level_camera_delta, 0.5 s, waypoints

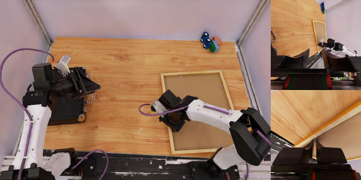R 162 924 344, -16 98 12, 60 0 80, 9. L -175 697 430, 70 43 57, 61 -78 -15, 51. Camera 950, -1 86 52, 100 2 0

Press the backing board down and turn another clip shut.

R512510487494448497496 L500500500499501500501
